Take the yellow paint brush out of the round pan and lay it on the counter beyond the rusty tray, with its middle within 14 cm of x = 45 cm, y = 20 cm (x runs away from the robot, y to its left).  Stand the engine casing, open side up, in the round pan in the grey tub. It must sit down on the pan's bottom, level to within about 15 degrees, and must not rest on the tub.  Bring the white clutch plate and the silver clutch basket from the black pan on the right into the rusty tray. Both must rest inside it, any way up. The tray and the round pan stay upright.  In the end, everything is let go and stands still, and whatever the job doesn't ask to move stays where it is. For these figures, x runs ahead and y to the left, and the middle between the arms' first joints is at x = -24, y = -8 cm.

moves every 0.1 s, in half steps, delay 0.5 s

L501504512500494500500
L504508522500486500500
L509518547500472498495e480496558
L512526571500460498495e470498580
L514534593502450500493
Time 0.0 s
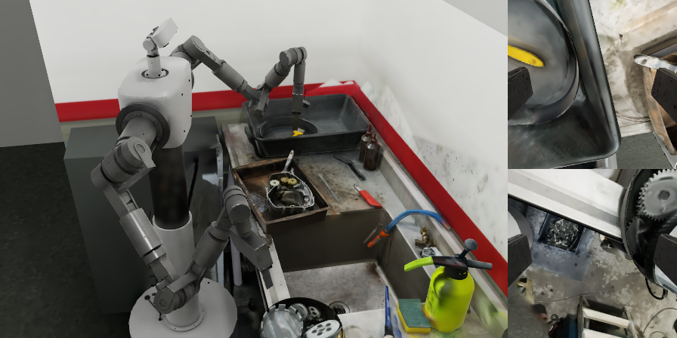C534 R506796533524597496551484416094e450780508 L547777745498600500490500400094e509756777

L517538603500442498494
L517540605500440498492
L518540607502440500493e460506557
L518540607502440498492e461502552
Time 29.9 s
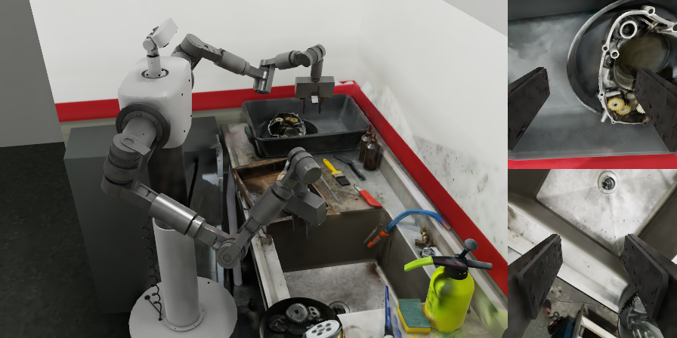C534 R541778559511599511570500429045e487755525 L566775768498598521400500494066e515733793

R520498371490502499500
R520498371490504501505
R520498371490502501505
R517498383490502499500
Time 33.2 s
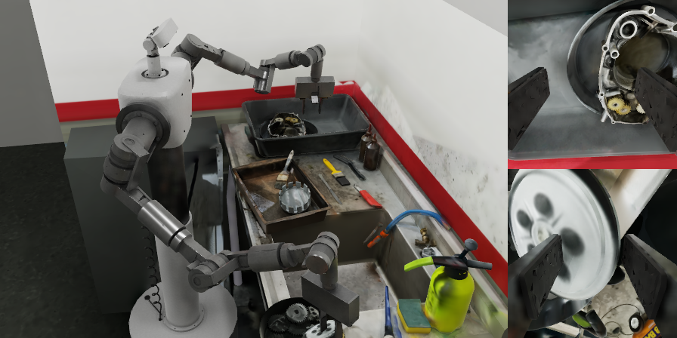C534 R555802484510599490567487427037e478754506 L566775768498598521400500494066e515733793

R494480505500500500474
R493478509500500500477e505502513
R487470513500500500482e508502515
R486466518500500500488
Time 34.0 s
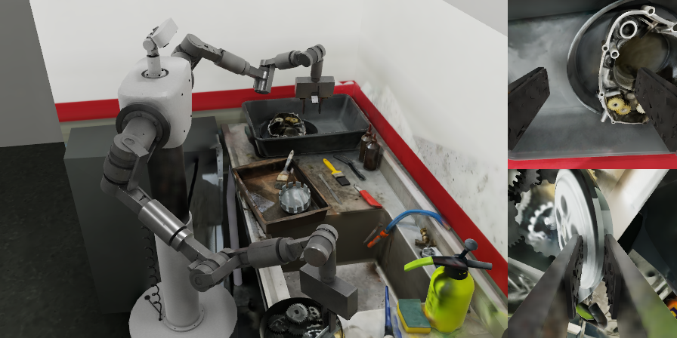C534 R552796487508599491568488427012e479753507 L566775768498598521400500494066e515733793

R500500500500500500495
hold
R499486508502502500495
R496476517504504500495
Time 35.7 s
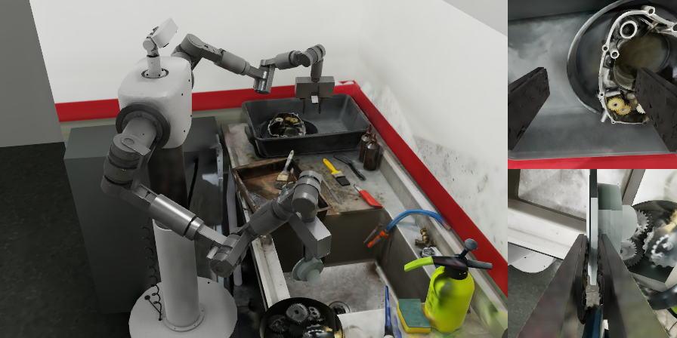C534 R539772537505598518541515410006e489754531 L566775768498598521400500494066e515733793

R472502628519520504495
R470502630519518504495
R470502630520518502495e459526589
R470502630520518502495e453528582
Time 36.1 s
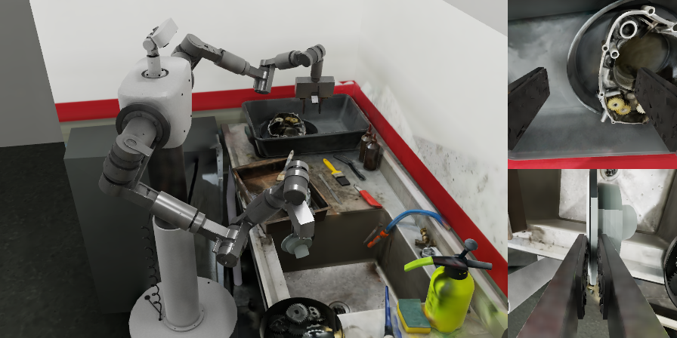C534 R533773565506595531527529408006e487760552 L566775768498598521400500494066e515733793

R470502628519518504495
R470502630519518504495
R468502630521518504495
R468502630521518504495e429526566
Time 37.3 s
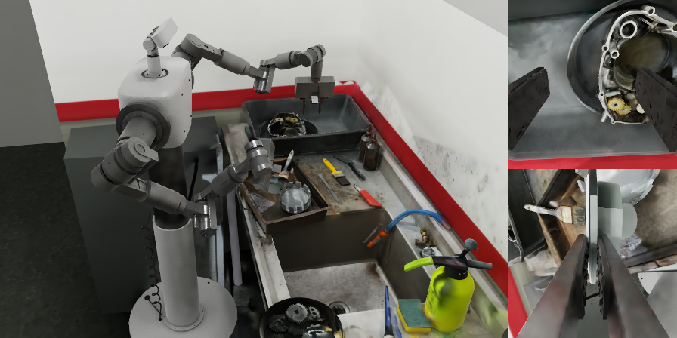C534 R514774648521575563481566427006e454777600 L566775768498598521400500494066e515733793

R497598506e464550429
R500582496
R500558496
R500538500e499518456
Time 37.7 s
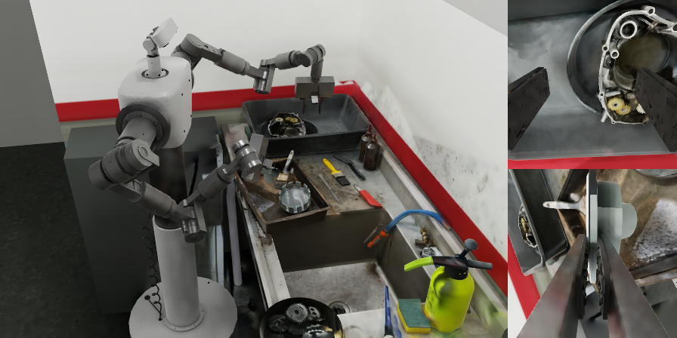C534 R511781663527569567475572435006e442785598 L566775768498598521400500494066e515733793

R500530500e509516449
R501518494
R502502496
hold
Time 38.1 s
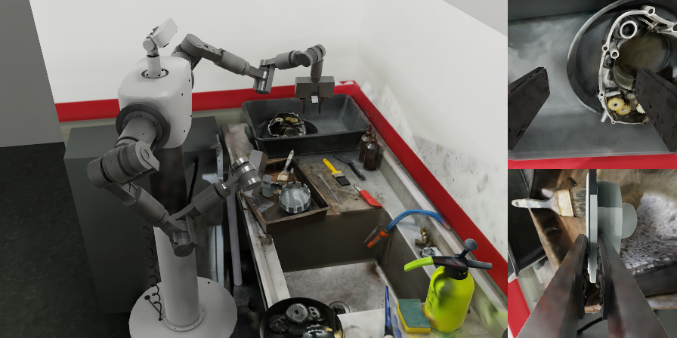C534 R511798664526570567475572435006e435792588 L566775768498598521400500494066e515733793

hold
hold
R502500500502500502538
R500500500502500502538
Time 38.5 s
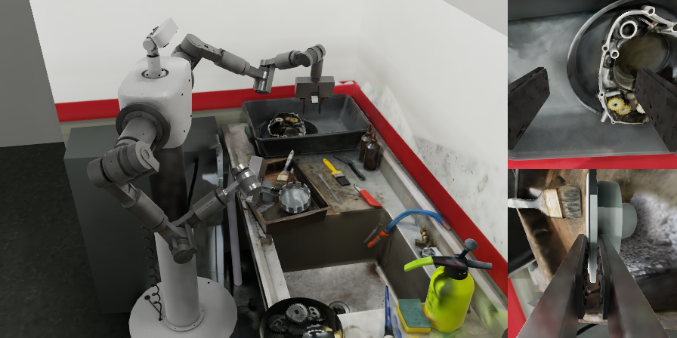C534 R510802664526570567475571435006e435794583 L566775768498598521400500494066e515733793

R500500500500502500521
hold
hold
hold
R497490490
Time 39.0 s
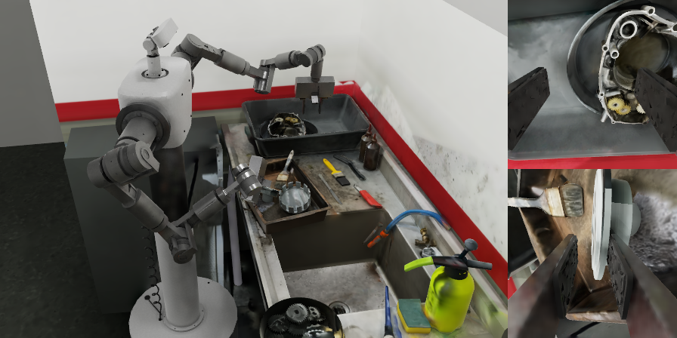C534 R510802664526569567475572435043e435794583 L566775768498598521400500494066e515733793

R492482481
R488460461e528500465
R486442443e543498455
R507428431500498498513
R526422427500500500513
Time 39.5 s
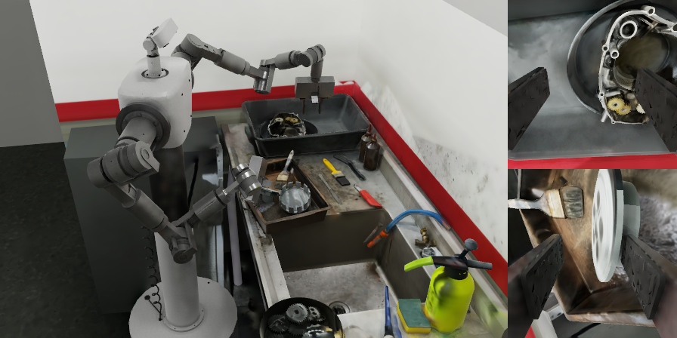C534 R510801663526569567475572435043e436794582 L566775768498598521400500494066e515733793

R537426432500500500514
R540434439500500498511e580466463
R527454457500502498507e559474465
R517472472
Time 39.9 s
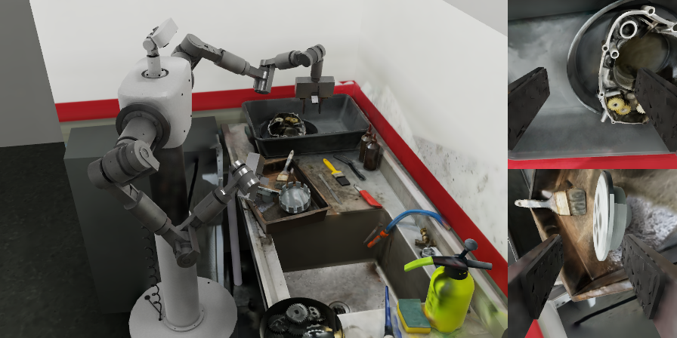C534 R508790652525569567475572435052e444793576 L566775768498598521400500494066e515733793

R509488487
R504496498
hold
hold
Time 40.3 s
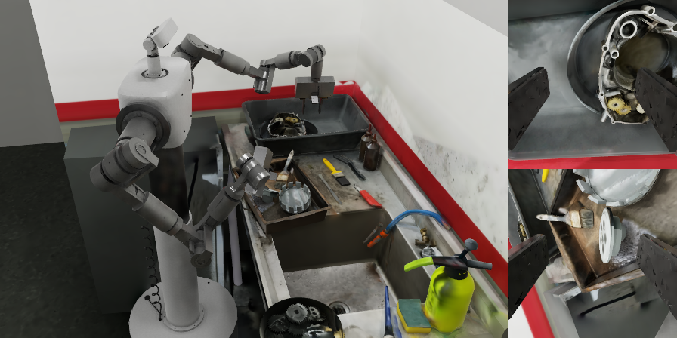C534 R516776639527569567475572436069e457787571 L566775768498598521400500494066e515733793

hold
hold
hold
hold
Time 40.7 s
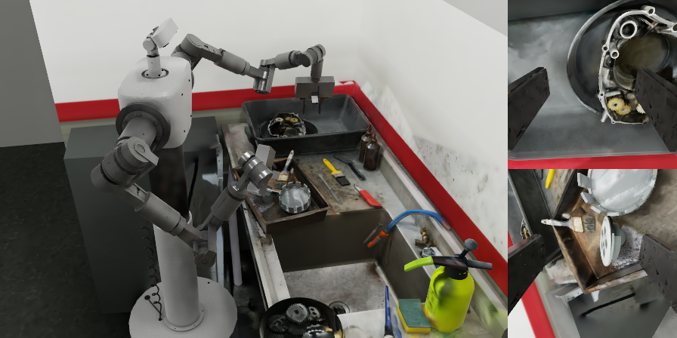C534 R517774638527569567475573436070e460786569 L566775768498598521400500494066e515733793

hold
hold
hold
hold
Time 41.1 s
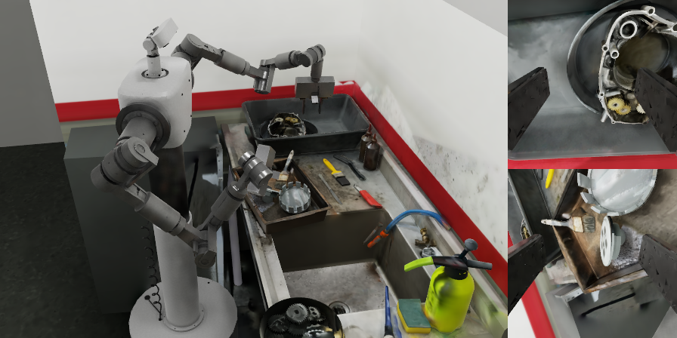C534 R517774638527569567475573436070e460786569 L566775768498598521400500494066e515733793

hold
hold
hold
hold
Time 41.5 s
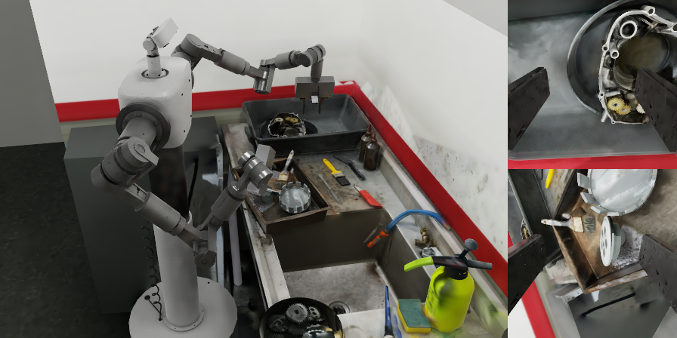C534 R517774638527569567475573436070e460786569 L566775768498598521400500494066e515733793

done
